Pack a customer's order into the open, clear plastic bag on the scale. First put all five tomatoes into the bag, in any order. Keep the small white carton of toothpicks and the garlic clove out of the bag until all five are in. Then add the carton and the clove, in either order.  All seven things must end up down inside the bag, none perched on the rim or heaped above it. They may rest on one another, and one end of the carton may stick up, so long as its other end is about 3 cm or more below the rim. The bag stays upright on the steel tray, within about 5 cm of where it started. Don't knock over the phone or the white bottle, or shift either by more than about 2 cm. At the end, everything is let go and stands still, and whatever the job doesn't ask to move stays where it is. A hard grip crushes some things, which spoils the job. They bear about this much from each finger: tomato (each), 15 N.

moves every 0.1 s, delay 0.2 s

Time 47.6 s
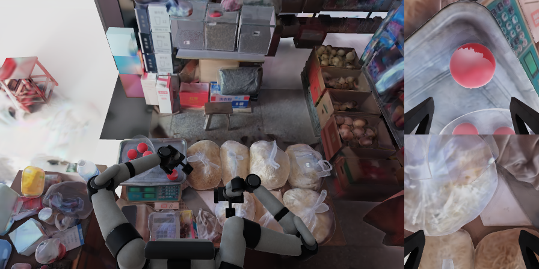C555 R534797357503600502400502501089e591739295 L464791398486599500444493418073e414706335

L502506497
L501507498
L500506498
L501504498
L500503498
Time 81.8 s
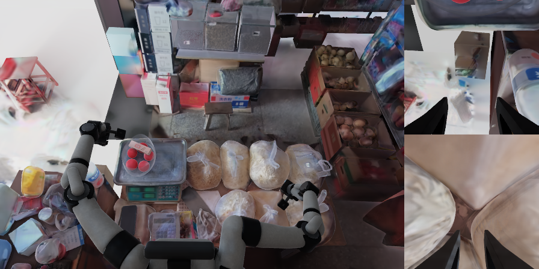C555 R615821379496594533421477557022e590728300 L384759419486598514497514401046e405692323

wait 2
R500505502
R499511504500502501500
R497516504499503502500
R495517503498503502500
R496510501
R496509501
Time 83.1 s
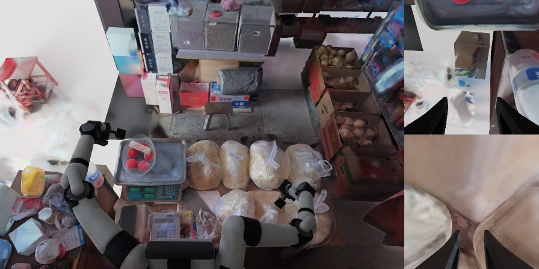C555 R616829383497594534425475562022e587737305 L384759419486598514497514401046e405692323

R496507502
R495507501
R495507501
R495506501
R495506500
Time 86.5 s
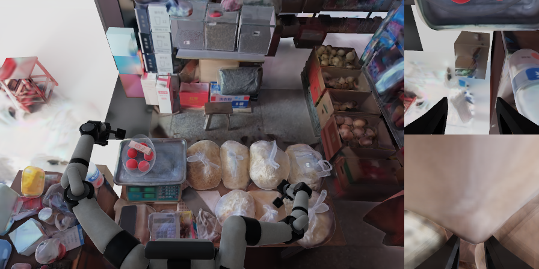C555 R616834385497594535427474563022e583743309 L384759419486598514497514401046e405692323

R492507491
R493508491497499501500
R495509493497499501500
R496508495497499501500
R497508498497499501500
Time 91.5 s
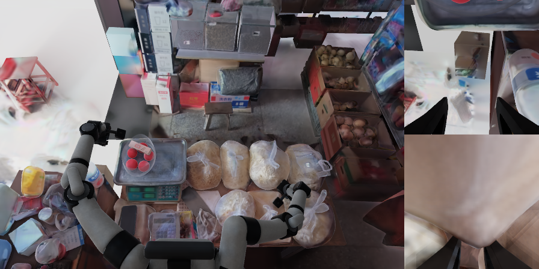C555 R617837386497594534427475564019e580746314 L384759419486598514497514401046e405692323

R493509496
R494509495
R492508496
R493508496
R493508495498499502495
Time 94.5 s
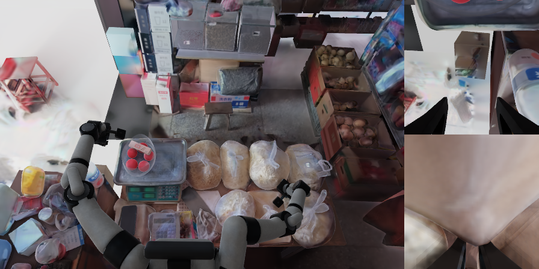C555 R617836386497595532426476563011e579745315 L384759419486598514497514401046e405692323

R501481502
R504479501
R505484502
R503485502
R501484501
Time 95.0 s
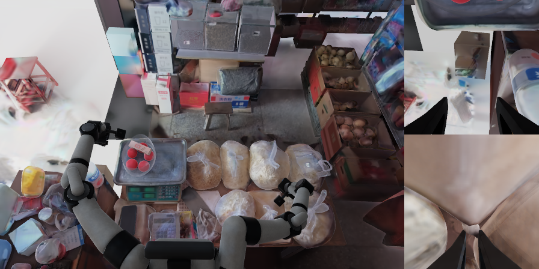C555 R617831386495595532427475564011e582741313 L384759419486598514497514401046e405692323

R501485502
R504483501
R502483498
R501481498
R504480497
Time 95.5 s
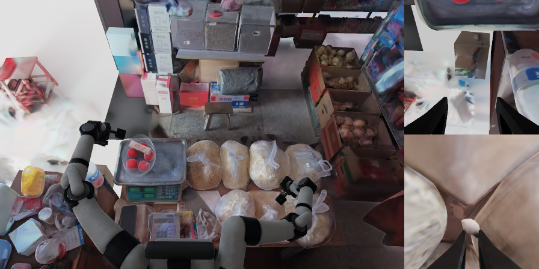C555 R617826385495595532427475564011e585737310 L384759419486598514497514401046e405692323

R503486498
R501487498
R499486496
R499482496
R503480496
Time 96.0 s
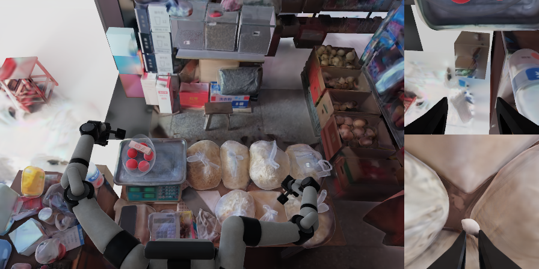C555 R617820384496595532427475564011e587731306 L384759419486598514497514401046e405692323

R502481495
R500482495
R500482494
R499482494
R497483494
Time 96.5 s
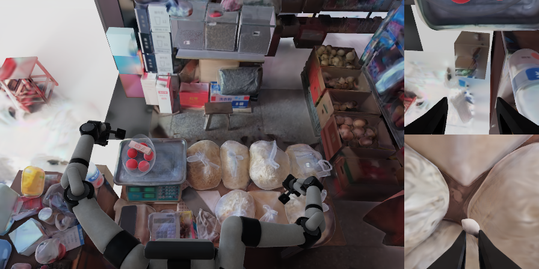C555 R617813382496595532427475563011e590724302 L384759419486598514497514401046e405692323

R496484494
R496484494
R497483494
R496483494
R496483493
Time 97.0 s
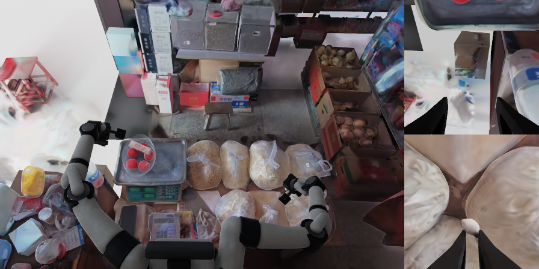C555 R615806379496595532427475563011e591716298 L384759419486598514497514401046e405692323

R496484493
R498489495
R495490496
R491490494
R489487493
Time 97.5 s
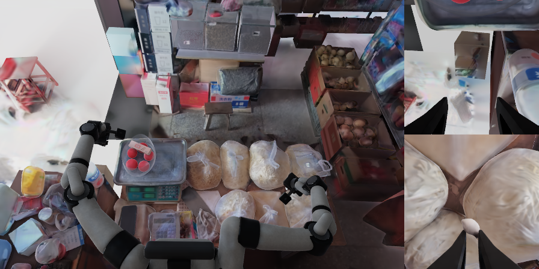C555 R613800377496595532427475563011e591710295 L384759419486598514497514401046e405692323

R492485494
R492486493
R490488493
R490488493
R490487493
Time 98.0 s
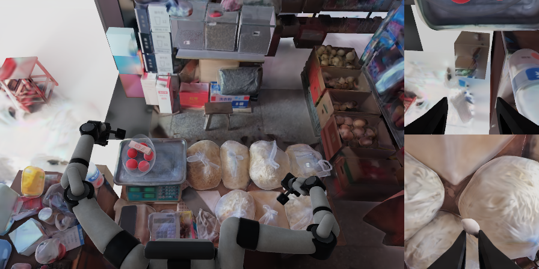C555 R608795375496595532427475563011e590704291 L384759419486598514497514401046e405692323

R495491495
R499495497
R500499498
R500499498
R500499498
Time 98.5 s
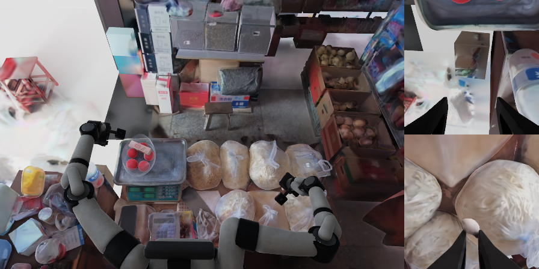C555 R605791374496594533426475563011e590701289 L384759419486598514497514401046e405692323

R500499497
R499499498
R499499499
hold
hold
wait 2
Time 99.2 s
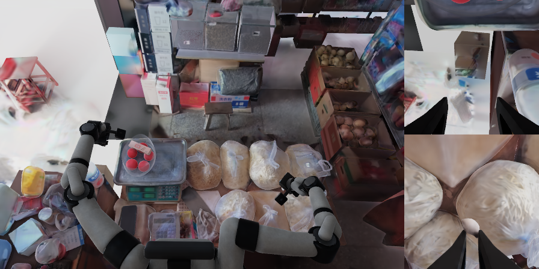C555 R605791373496595532427476563011e590701289 L384759419486598514497514401046e405692323

R498501502e500501501
R494502509502501502500e500504503
R486503519504502504500e500508507
R476505529505502505500e500513513
R470506537506503506500e499517518
R462505545507503508500e498520522
R453505551506503509500e495522527
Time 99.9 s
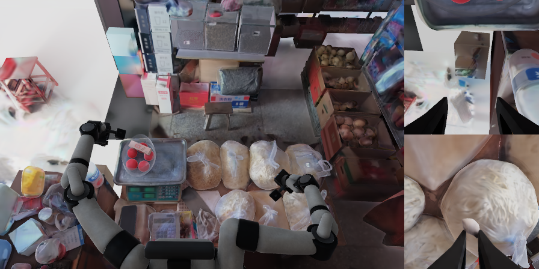C555 R598793381492593537430469564011e589704292 L384759419486598514497514401046e405692323

R443504554506504510500e491522532
R433500556506504511500e487521536
R424496556504503511500e482520539
R418492556503502511500e477518542
R409490551502501511500e471515544
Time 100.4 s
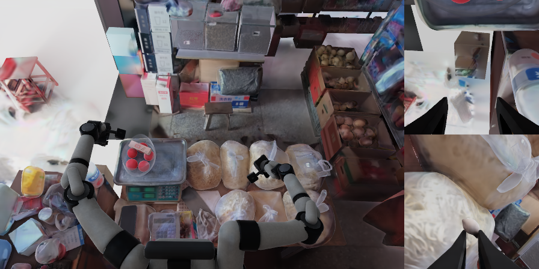C555 R573795406481586547441452565011e586713306 L384759419486598514497514401046e405692323

R401488544500501510500e465511543
R395485537499500509500e459506543
R391481530498499508500e454502541
R391480520497498506500e450498537
R390479510496497505500e447495533
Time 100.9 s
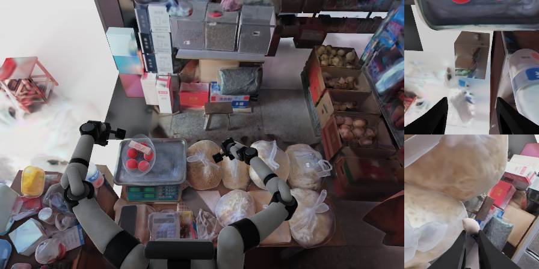C555 R527790429469582548452443567011e570719326 L384759419486598514497514401046e405692323

R393480500495497503500e445492528
R397481492494497501500e444490523
R403482484494496500500e444488517
R411484478495496499500e446487511
R421486474496497498500e450487506
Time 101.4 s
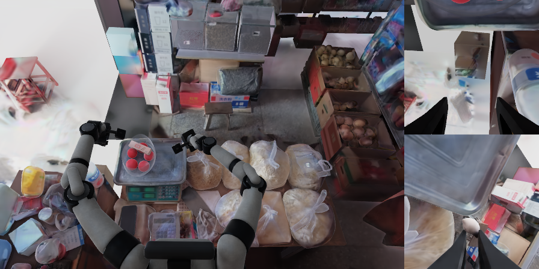C555 R476781431462584539454446570011e546716341 L384759419486598514497514401046e405692323

R431488472496497497500e454488503
R441490472496497497500e459489500
R451493474497498497500e465491498
R463495478498498497500e471492497
R475497484499499497500e479494497
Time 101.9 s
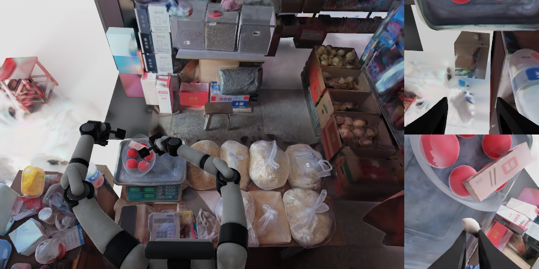C555 R441775418463588530448454572011e524710344 L384759419486598514497514401046e405692323

R486498492e487497498
R496500499e495499499
R502501503
R503501504
R502500503
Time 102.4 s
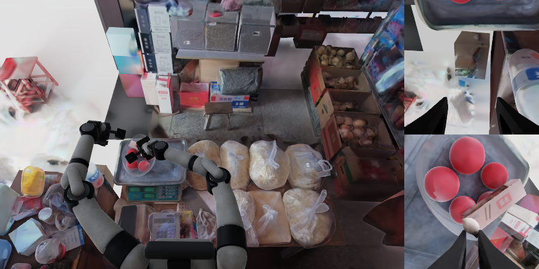C555 R430774412465589528445456571011e516708343 L384759419486598514497514401046e405692323

R502500503
R502500503
R501500502
hold
hold
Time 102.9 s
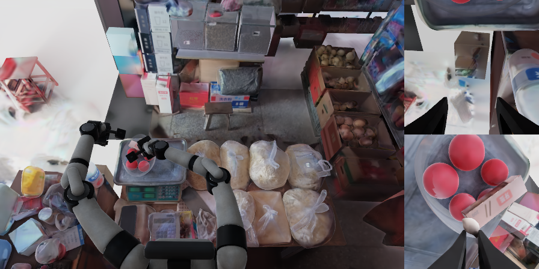C555 R431774413466590528446456572011e515708343 L384759419486598514497514401046e405692323

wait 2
R497505501
R494510502
R491513501501500499500
R489515499
R491510498
R493511499
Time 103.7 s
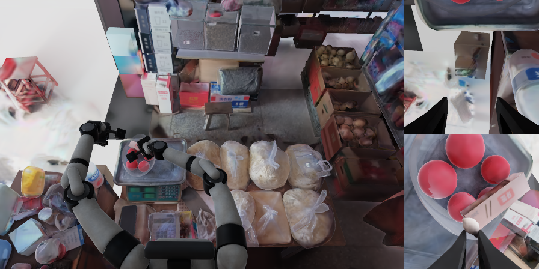C555 R430777415468590529446457572011e512710343 L384759419486598514497514401046e405692323

R493513502501499500500
R491515502501499499500
R488515499501499500495
R487514498501498500495
R500500500500500500500
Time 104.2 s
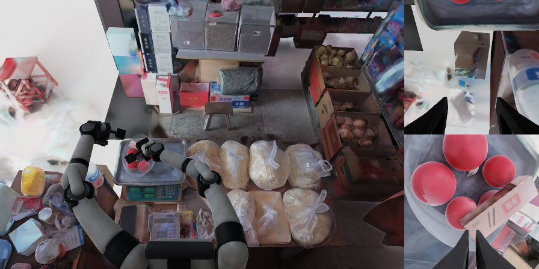C555 R428783416470590531446457572003e507713342 L384759419486598514497514401046e405692323

R500500500
hold
R498502500
R497501498
R498501499
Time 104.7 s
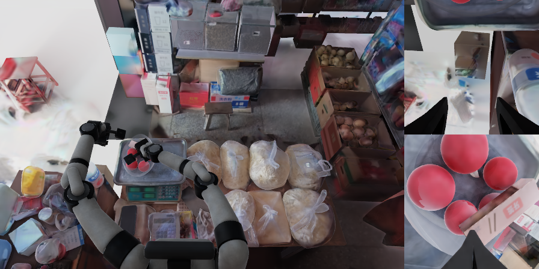C555 R427785417471590531446457572000e505715342 L384759419486598514497514401046e405692323

R498501499
hold
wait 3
R503495498500499499500 L501501500500500500495
R506490496 L502501500500499500495
R508486496500498499500 L504501501500499500495
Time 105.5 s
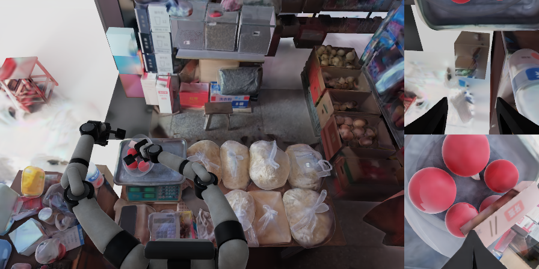C555 R427785416470590531446457572000e505715342 L384759419486598514497514401046e405692323

R511487497 L505501500500499500495
R509492498 L504501500500499499495
R510494497500500497540 L505502500500499499495
R511493495499499497540 L505501501501499500495
R513491495499499498540 L506502500500499500495
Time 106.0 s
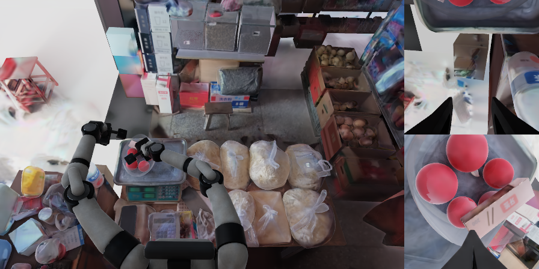C555 R429780414470590530444457571005e510711343 L385759419486598514498513401037e405692323

R515490497500499498540 L506502501501499499495
R516491496500500498540 L505501501501498499495
R515491496500500498532 L506502501501498500495
R514492496499499498515 L505501501501498500495
R515493496499499497505 L507502501501499499495
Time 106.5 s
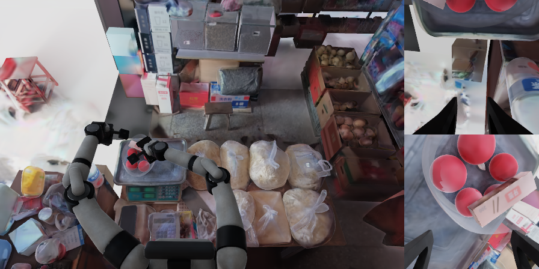C555 R434775412471591529442459570079e516707343 L388761418487598513501513401028e405692323

R516493495 L508503501501499499495
R515493494 L507504501501498500495
R516494495500499498500 L507503501501498500495
R517494497500499498500 L508503502501498499495
R516494496499499498500 L508503502501498499495
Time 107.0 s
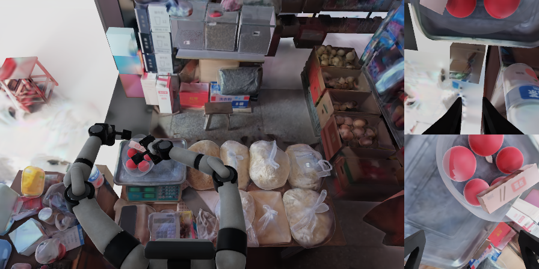C555 R440772410472592528440461570088e522703342 L390763418487598513505513401019e405692323

R515494494499498498500 L508504501500498500495
R515495494499498498500 L508505500500498500495
R510497495 L507503501501499499495
R511497496 L507503502501499499495
R513497494499499498500 L506504501501498500495
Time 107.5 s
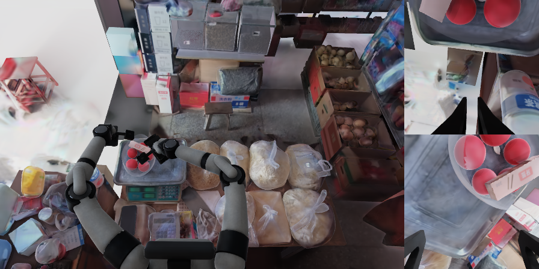C555 R447768409473593527438462569088e528699340 L393765418487598512508513401009e406692323

R516496494499498497500 L508507501500498500500
R517496495499498497500 L510508501500498499500
R516496494 L510507501500497499500
R516496494 L509508500
R516496494499499498500 L509510499500498499500
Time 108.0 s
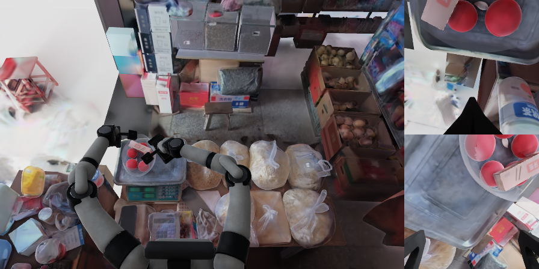C555 R452766407475593526436464568088e532696339 L396766418487598512512514402000e407693324

R516496494 L509510499500498499500
R510498495 L505508499
R511499496499499498500 L506508500500498499500
R513499494498498498500 L507510500
R516497494 L508511500500498499500
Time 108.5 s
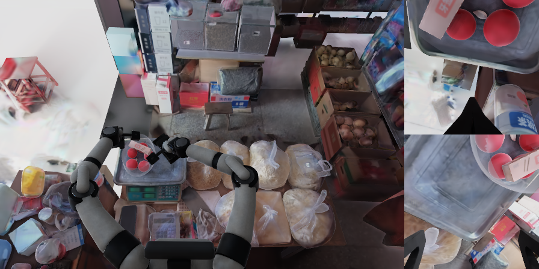C555 R459764406476594525435465568088e537693337 L399769418488599512516514402000e407693325

R517497495499499498500 L509512500500497499500
R517498494 L507511499
R516497494499498498500 L508511499500498500500
R516497494 L507511499500497500500
R517497495499499498500 L508511500500497499500
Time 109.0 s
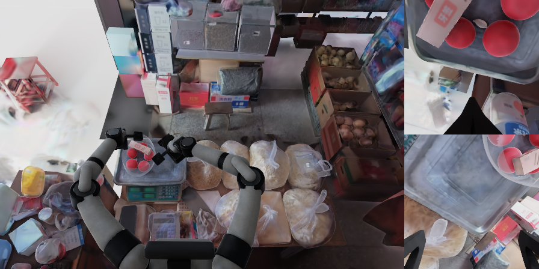C555 R465763404477595523433467567088e541691334 L402772418488599512521514403000e408695326

R511499495 L506509499
R511499495 L504509499
R512499494499498498500 L504508500500498499500
R516498494 L505510500
R518498495499499498500 L506511500500498499500
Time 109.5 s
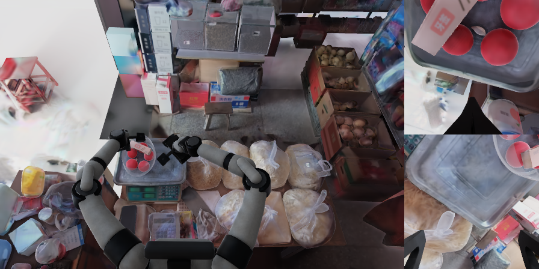C555 R471761403478595522432469566088e545689332 L404775418488599512524514404000e408696327

R517498494 L506511500500497499500
R517498495499499498500 L505510500500497500500
R516498495499498498500 L506510501500498500500
R514499495 L505509501500498499500
R512500495 L504508500
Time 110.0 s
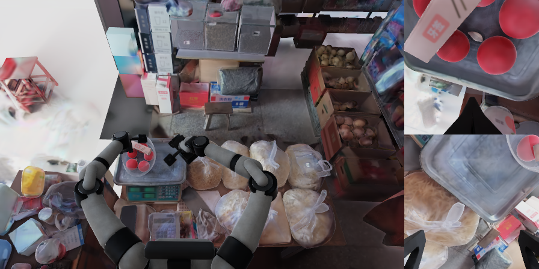C555 R478760402480596521430471565088e549687329 L406780417488599511528514405000e409698329

R511500495499499498500 L502506501
R510499495 L501505501501498499500
R510500496 L502505501
R510500496499499499500 L501505501
R509500496 L501505501500498500500
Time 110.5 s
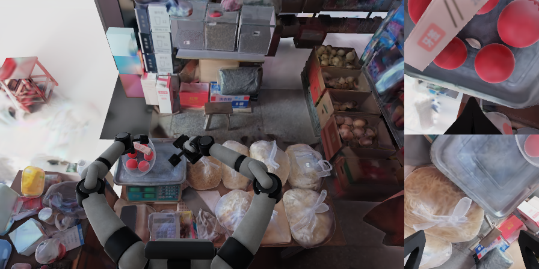C555 R483759401480596520429472565088e552686327 L408782417489599510530513406000e409699330

R509500496499499498500 L502505501
R507501496 L502504502
R506501496 L501504502
R507501496 L500503501
R507500496499498499500 L500503501501499499500
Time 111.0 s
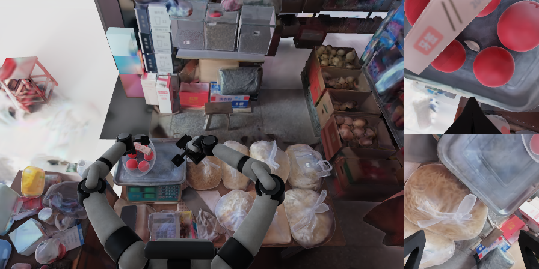C555 R487759400481596519429473565088e554686325 L409784417489599510531513406000e410700330

R506500497 L500503501
R507500498 L500504501
R507500498 L500504501500498500500
R508500498 L500504501
R507500497500500498500 L500503501
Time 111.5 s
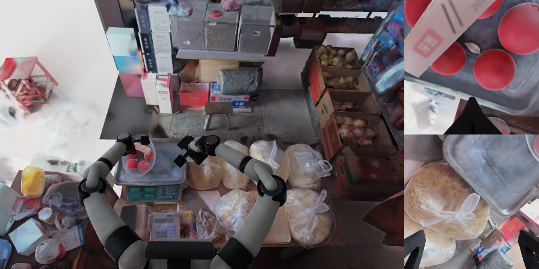C555 R489759399481596518428474564088e555685324 L409785417489599510532513406000e410701331

R507501497 L501503501
R506500496 L501503501
R505500497 L500503501
R503501497 L500502501
R501501496
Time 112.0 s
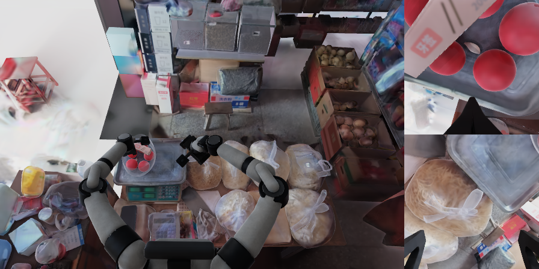C555 R492759400482597519428474564088e556685323 L409786417489599510533513406000e410701331

R501501496
R501501496
hold
hold
hold
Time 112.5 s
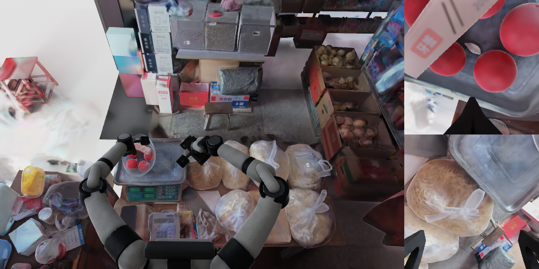C555 R492759399482597518427475564088e556685323 L409787418489599510533513407000e410702331

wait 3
L501513505500499497500
L502527510500499495500
L501538506
L501540501
L500529502
L499519503
L499513503
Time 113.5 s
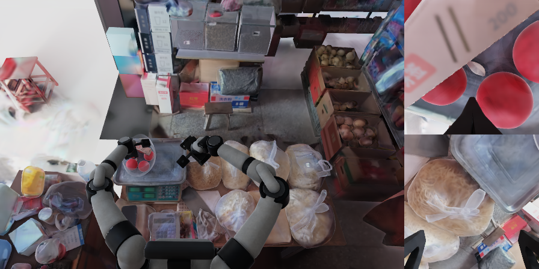C555 R492759399483597518427475564088e556685323 L409800420494599510536511408000e412710335

L499511502
L502506497500500500500
L505502492500499498500
L507498490501498497500
L502499488500497497500
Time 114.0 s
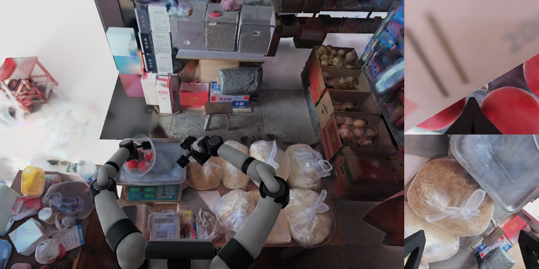C555 R492759399483597518427475564088e556685323 L410805421495599510537511408000e413714336

L501499487499497497500
L502499487499498497500
L502500490
L499501494
L498498498500498501500
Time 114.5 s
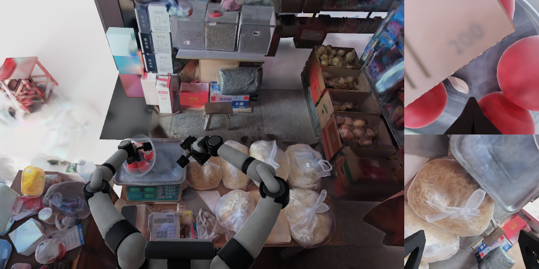C555 R492759399483597518427475564088e556685323 L413804417501599511541510409000e409712334

L497493500500495501500
L498489501501491500500
L499487503503488500500
L501486504505485500500
L503485504505483500500
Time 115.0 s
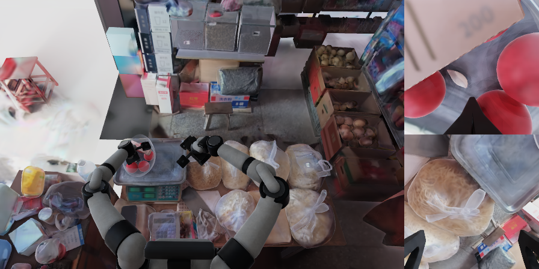C555 R492759399483597518427475564088e556685323 L411803416500599511550510414000e409711333

L502486503505482500518
L503489502505483500518
L505492501504483500513
L503496498503483500500
L503498498503483500500
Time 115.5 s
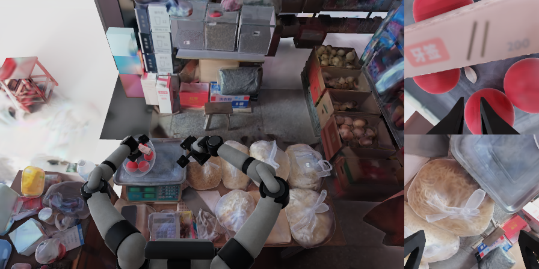C555 R492759399483597518427475564088e556685323 L413796418495598520575517436016e409711334

L505498499504483500500e495516501
L504499499504483500500e495518501
L503502498503484499500
L499503497501490500500
L499502498
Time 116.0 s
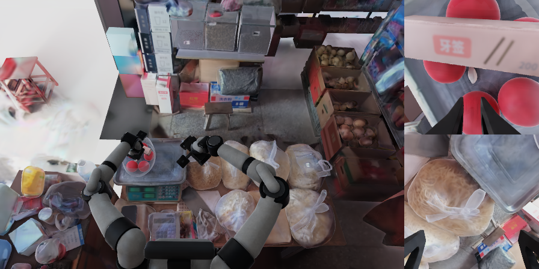C555 R492759399483597518427475564088e556685323 L414793418488596525591521464016e408716335

hold
hold
hold
L499510502499500501505
L498519504498500502505
L500518503
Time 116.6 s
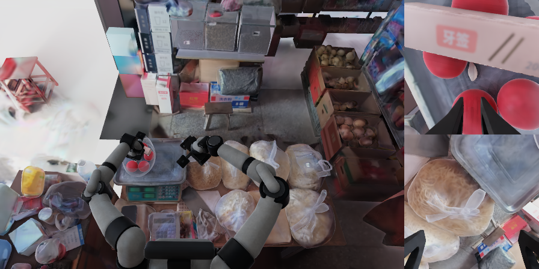C555 R492759399483597518427475564088e556685323 L413794418486596524593521470017e408719335

L502516502
L500512504
L498512504
L500509502
L501507503
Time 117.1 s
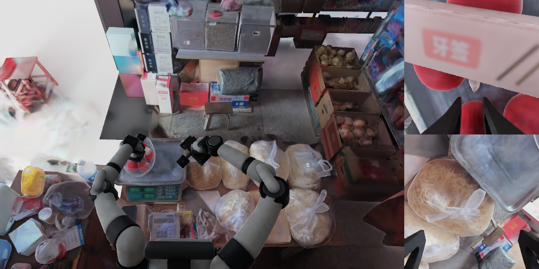C555 R492759399483597518427475564088e556685323 L412802419484596522593523470020e411722337

L500505504
L500506503
L501506502
L500506502
L500506503
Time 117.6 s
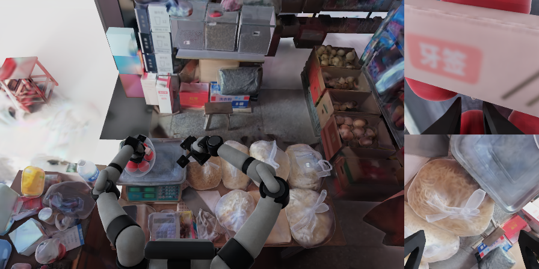C555 R492759399483597518427475564088e556685323 L412805420484596522593522470020e412724338

L500506503
L500505502
L500503501
hold
hold
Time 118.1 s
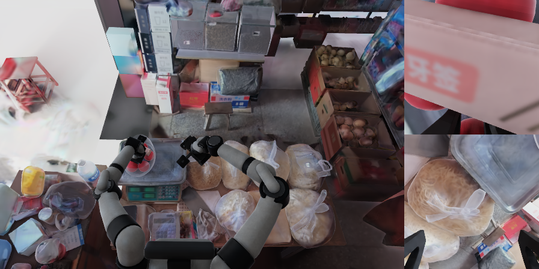C555 R492759399483597518427475564088e556685323 L412807420484596522593522470020e414725339

hold
hold
L499503501
L499505501
L499505500
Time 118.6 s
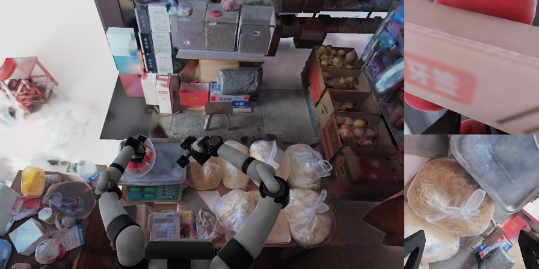C555 R492759399483597518427475564088e556685323 L412807421484596522593522470020e414725339

L499505499
L499505500
L499506500
L499507499
L500506498
